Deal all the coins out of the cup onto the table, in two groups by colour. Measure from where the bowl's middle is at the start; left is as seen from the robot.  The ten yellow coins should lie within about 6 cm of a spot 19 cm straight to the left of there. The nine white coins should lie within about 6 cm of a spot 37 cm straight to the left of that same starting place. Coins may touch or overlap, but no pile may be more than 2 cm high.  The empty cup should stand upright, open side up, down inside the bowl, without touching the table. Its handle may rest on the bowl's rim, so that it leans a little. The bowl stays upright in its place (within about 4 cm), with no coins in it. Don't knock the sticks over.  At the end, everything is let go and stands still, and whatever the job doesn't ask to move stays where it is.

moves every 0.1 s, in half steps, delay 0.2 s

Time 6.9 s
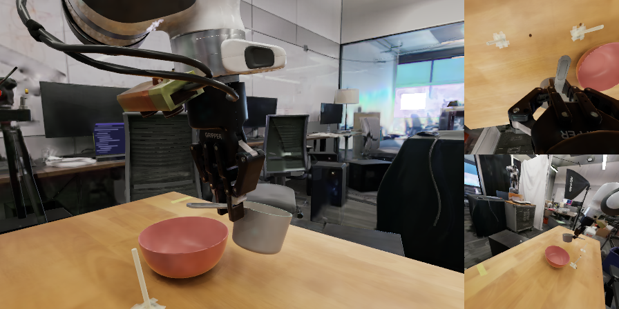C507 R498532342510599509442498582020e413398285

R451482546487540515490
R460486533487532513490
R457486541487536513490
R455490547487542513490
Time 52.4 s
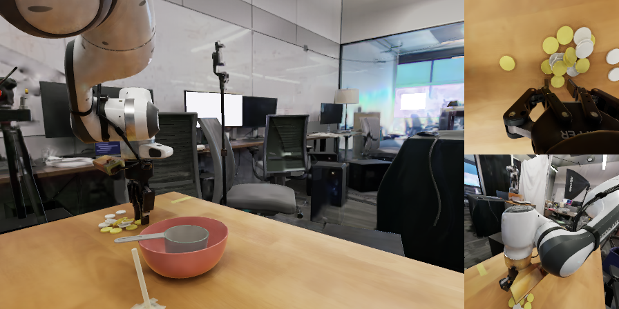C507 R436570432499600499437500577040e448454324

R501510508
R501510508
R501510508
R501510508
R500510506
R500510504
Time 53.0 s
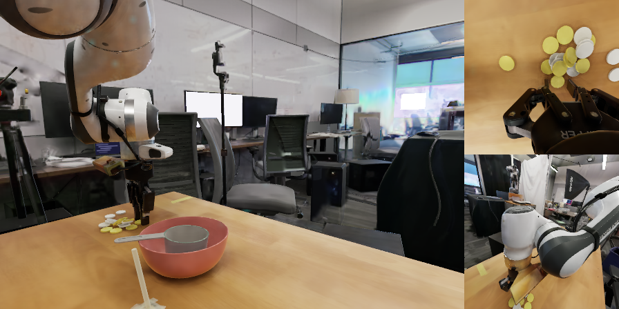C507 R436570433500600500436500577040e448455324

R502510504
R500510504
R500510502
R500510500
R500510500
R500510498
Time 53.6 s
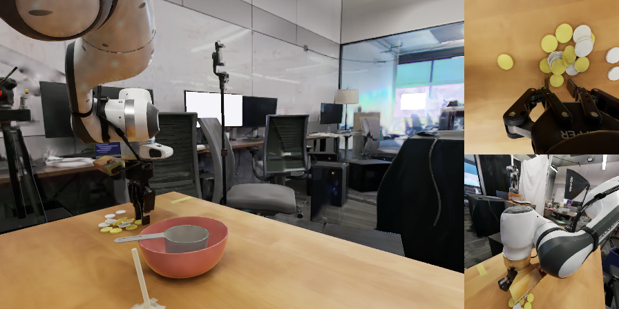C507 R437570434500600500437500577040e447455325

R500510498
R500510498
R500510498500500500476
R500508498500500500476
R498476496500500500479
R495442488500500502489e505464480
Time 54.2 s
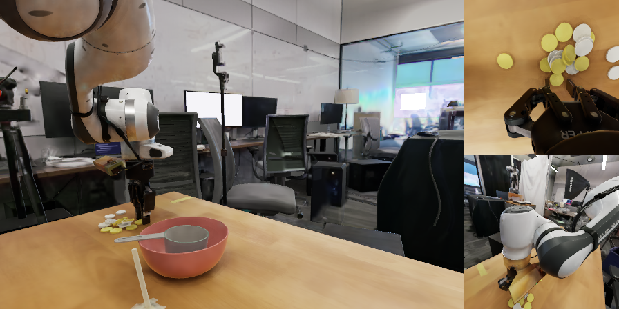C507 R437570434500600500437500577032e447455325

R506424471498484502490
R519408455498466502490
R536424423496452500490
R549448400494446498490
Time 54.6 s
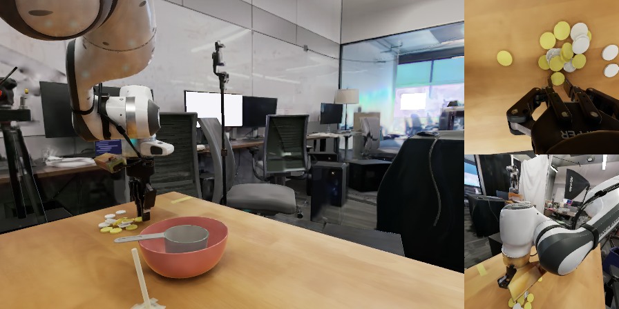C507 R437567435499600502434498575026e448454323

R546488394494442496490
R537518403494440496490
R517520431496456496490
R501516460500474498490
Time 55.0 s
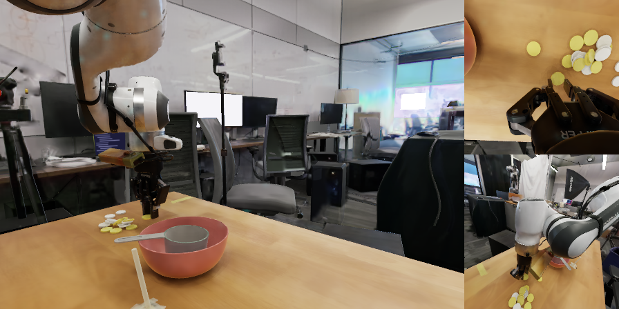C507 R445565426499600501418499557026e453451316

R493504480500486500490
R491494489500492498490
R491490491500494500514
R491488491500494500513
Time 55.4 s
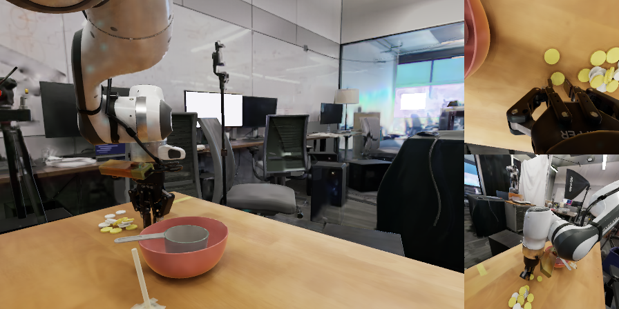C507 R447570420499600499411500546026e456452313

R491466491500494500513
R495444490500496498505
R474424506502480496500
R453408519503466492500
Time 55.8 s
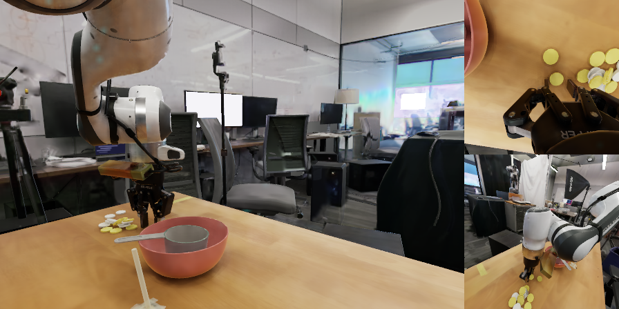C507 R446570421499600500411499545039e455452313

R436416529501458488500
R428432531499454484500
R441450520497462484500
R447464522497462484500
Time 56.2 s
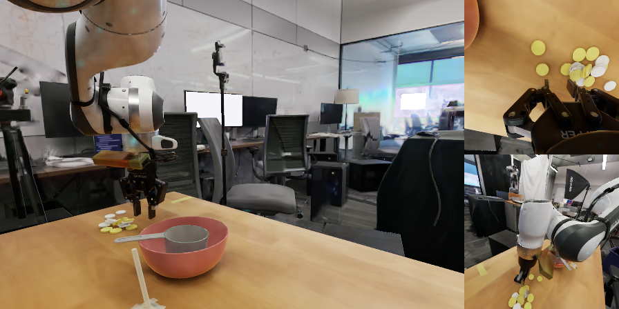C507 R439563427499600504405497532039e454451315

R459470521497466484500
R468474522499468484500
R479476516497476488500
R487486511497478488500
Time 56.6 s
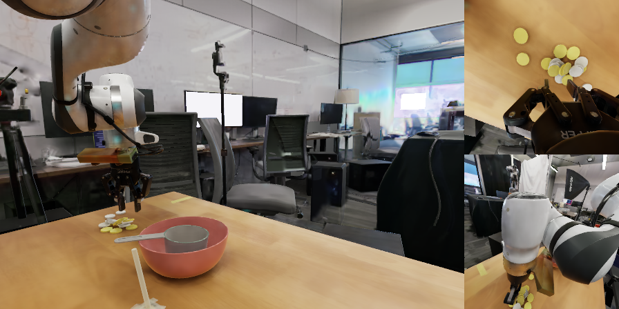C507 R428562433503600506401502515039e450450320

R492494507497480490500
R496498504497482490500
R496498504497484492500
R496494506498486494500
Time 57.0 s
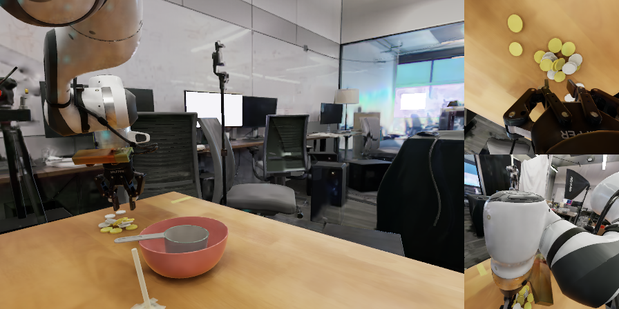C507 R424563436506600507400505505039e447451324

R496492506500486494500
R497490508500488494500
R497490508500488494500
R498488506500490494500
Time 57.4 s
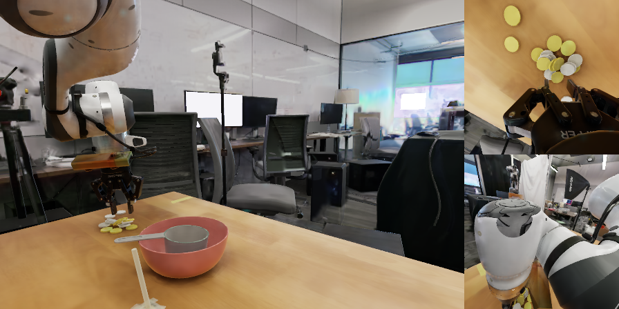C507 R422566437507600507400507498039e446453326

R502482504500492496500
R504480502500494496500
R508476501
R508476501
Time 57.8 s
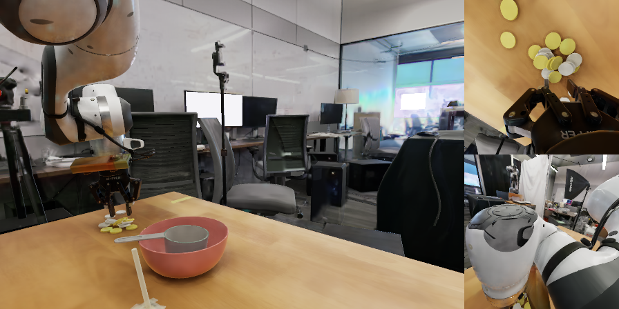C507 R420567437507599507400508495039e445454327

R508476499
R508476499
R506476500
R504478498
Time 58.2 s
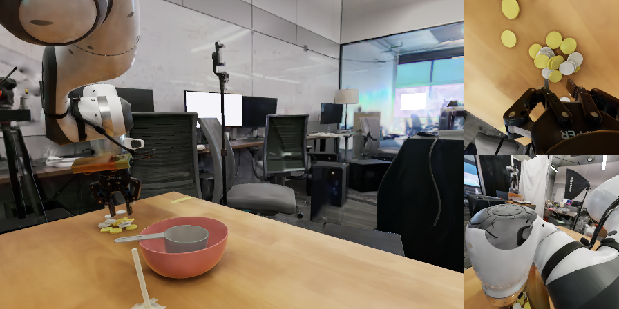C507 R421567438507599507400508494039e445454327

R504480496
R501486492
R501494488
R497498486
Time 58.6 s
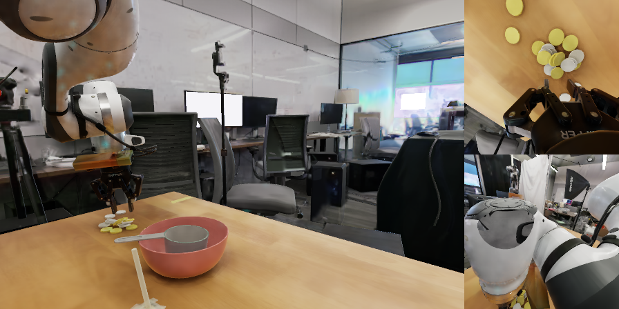C507 R422565439508599508401509493039e445453327

R497502488
R497502492
R498502494
hold
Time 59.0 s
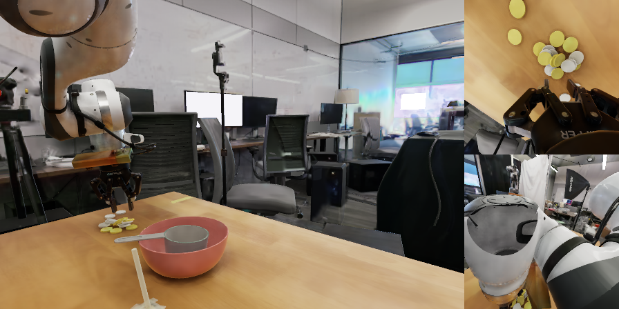C507 R422564438510599508401510492039e445452327

hold
hold
hold
hold
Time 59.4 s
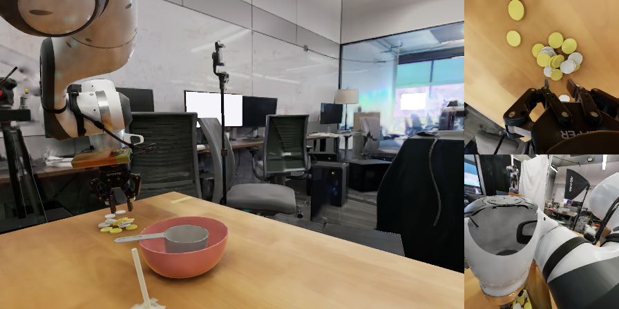C507 R421564438509599507401510493039e445452327

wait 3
R498508506508500501500
R501516510518500501500
R501522512518500501500
R505528508514500499500
R505528508510500499500
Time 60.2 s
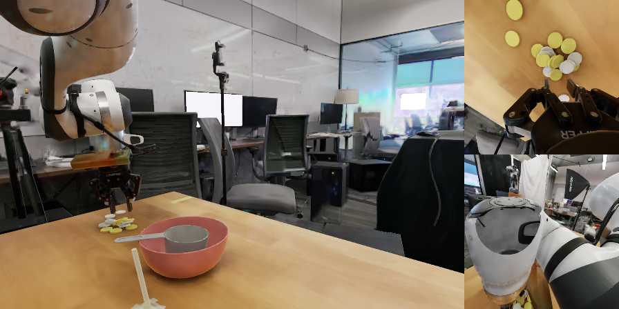C507 R421565438508599509401509493039e445452326

R501524512508500499500
R499520516508500499500
R499520518508498499500
R499522518508498499500
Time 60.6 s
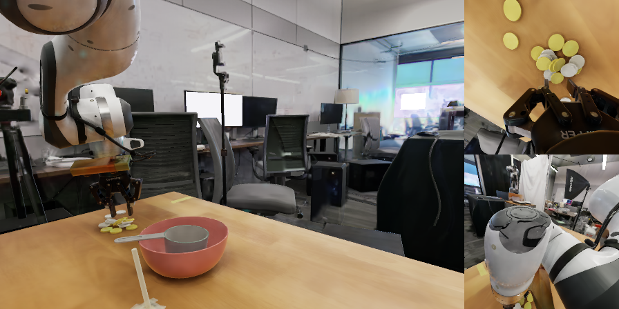C507 R422567437508599511401509494039e446453325

R499524518508498499500
R497526518506498500500
R497526518506498500500
R495524520506498500500
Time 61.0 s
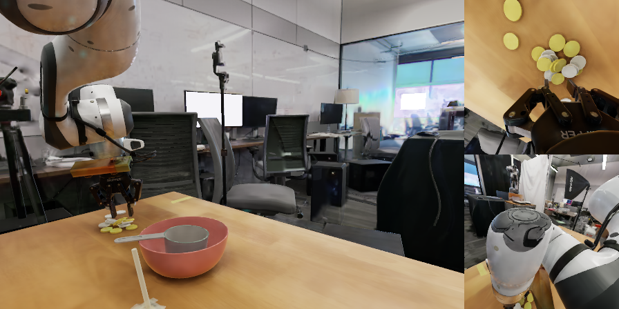C507 R422567437508599511401509494039e447453325

R495524520508498499500
R496522522508498499477
R498520522508500499477
R495484516506500500480
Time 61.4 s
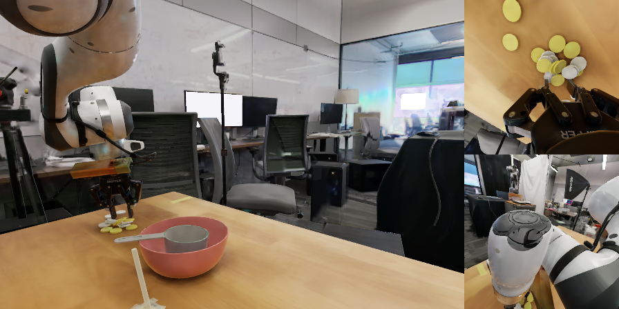C507 R422568436508599511401509494038e447453325

R495448514506500500489
R495452510
R500462504
R502480494
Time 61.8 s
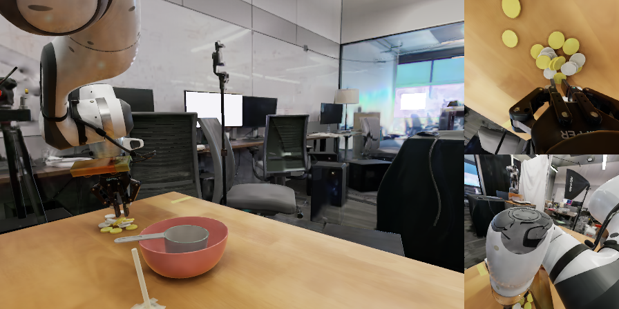C507 R421566438508599513401509494016e447453325

R501490490
R499494490
R501494490
R501494492
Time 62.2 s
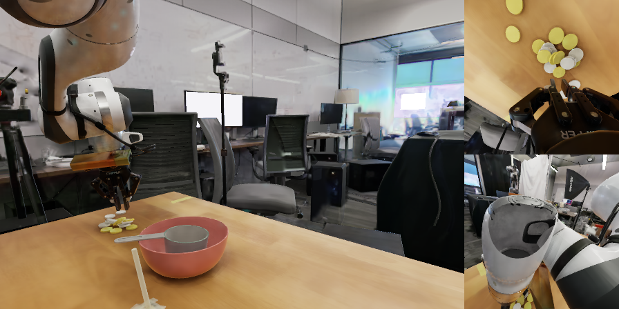C507 R421563439508599515401509494016e447451324

R502494494
R502496496
hold
hold
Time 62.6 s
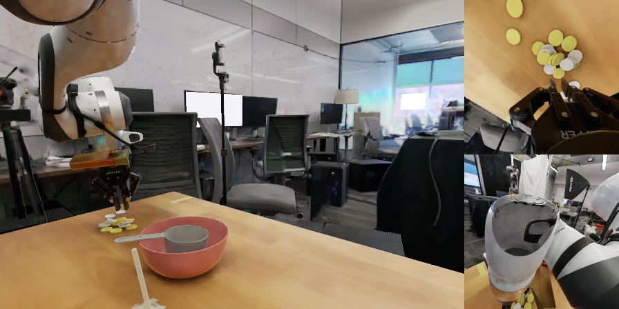C507 R421562438508599514401509494016e447450324

hold
hold
hold
R500504504502500500523
R500506504502500500523
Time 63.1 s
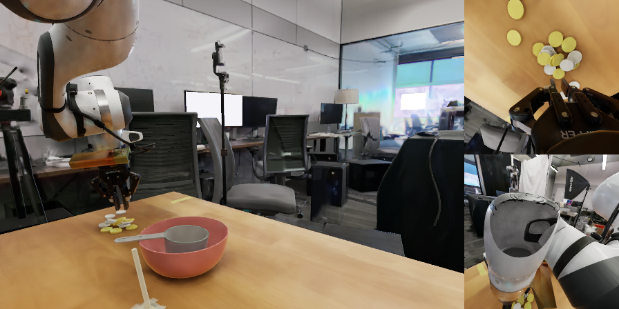C507 R421562438508599514401509494016e447450324

R500506504502500500520
R500506504502498500512
R500506506
R500506506
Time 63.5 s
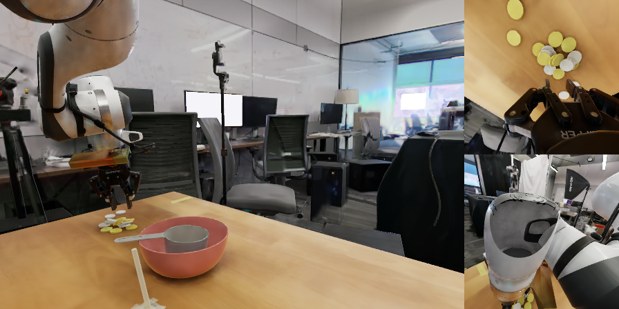C507 R421562438508599514401509494039e447450324

R500506506
R500506506
R500506506
R500506506
R500506506
R498504506
R496504506
R496502504
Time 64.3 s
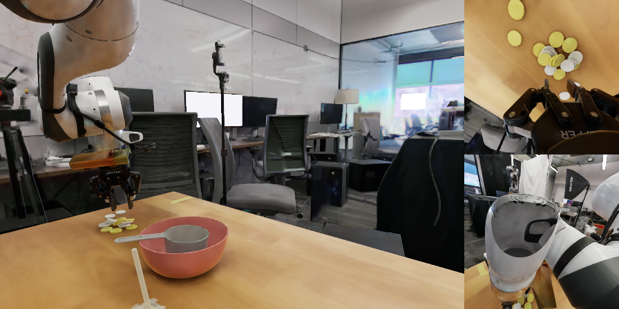C507 R422562438509599514401510494039e447450324

R498502504
hold
hold
hold
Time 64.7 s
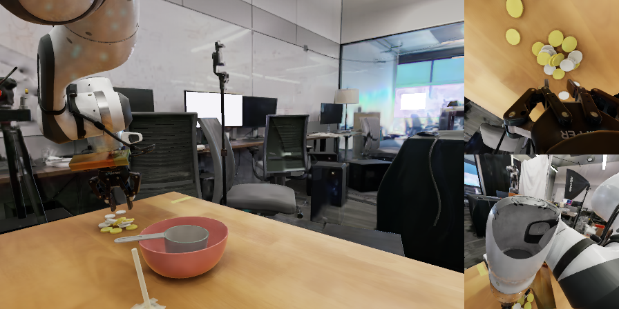C507 R421563438508599515401509494039e447451324

hold
R494500506490500507500
R489498509481500515500
R488508507483500511500
R490516503486502505500
R490522497490502501500
R493526490490502499500
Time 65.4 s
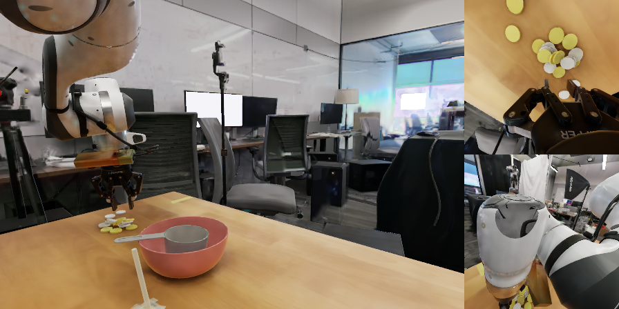C507 R421563440505599511400506493039e446453326

R499526490492502499500
R503522492492502499500
R504518494494502498500
R504514496
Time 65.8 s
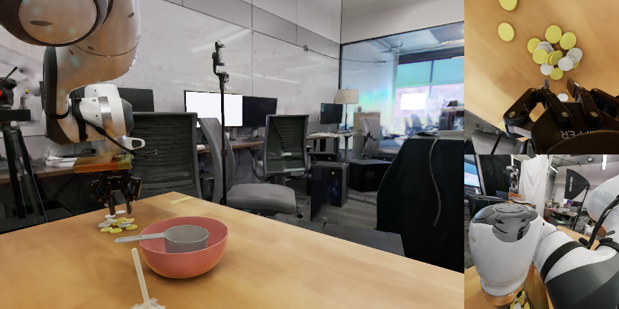C507 R420567440505599510400506492039e445455327

R504510498
R504510498
R504508498
R504510498
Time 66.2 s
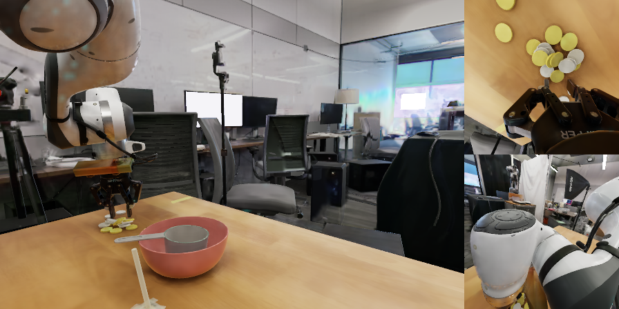C507 R420569440505599509400505492039e445456328

R504510498
R504510498
R504510498
R504510498
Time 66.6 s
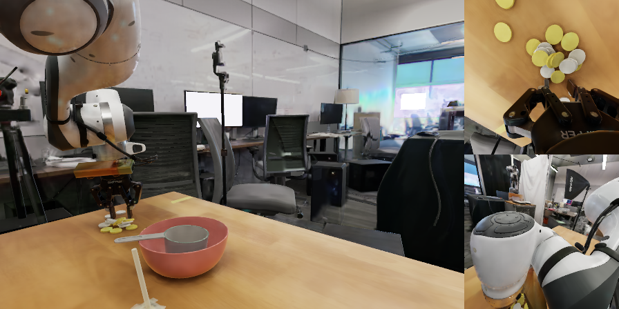C507 R420570440505599509400506493039e445457328

R502510496496502498477
R502510496496502498477
R501476490496502498479
R505442484496502498489
R507444481
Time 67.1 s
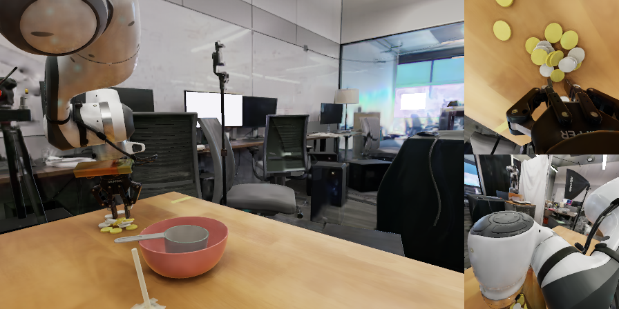C507 R419569440505599509400506492023e445457328

R505448480
R502462476494500498500
R498476472492500501500
R496482476494500500500
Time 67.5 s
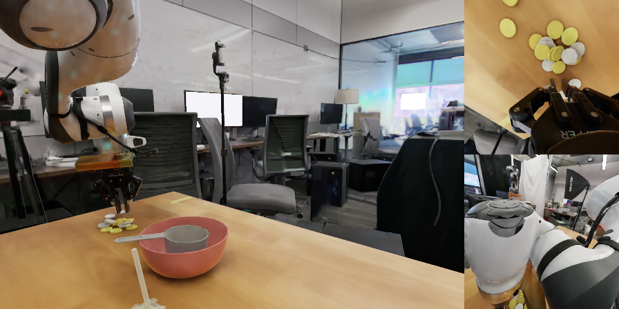C507 R420565441506599510400506493016e445455328

R499488482
R499494490
hold
hold
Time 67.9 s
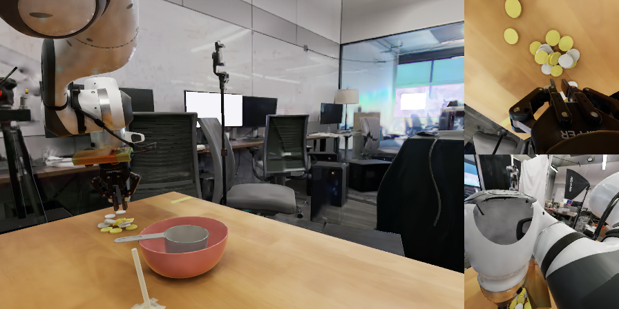C507 R420562438506600507400506493016e445453326

R500502504
R500502506
R500502506
R500502506
R500502506
R500502506
R500502506
R500502506
R500508506500500500523
R499514508500500500523
